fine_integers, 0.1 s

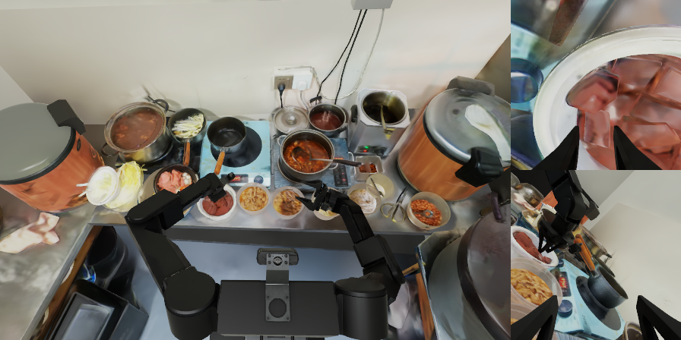R 467 -119 210, 25 95 18, 63 -30 72, 67. L 506 249 84, 18 12 -98, -76 -62 -22, 29. Camera -86 38 1331, 50 2 -87, 2 -100 -1
46716,-11949,21027,-8746,-15746,-20906,6686,50589,24887,8411,-26617,12651,-1629,2862

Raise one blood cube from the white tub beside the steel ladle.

46708,-11947,21024,-8728,-15714,-20916,6766,50568,25236,8297,-27043,12808,-1679,2750
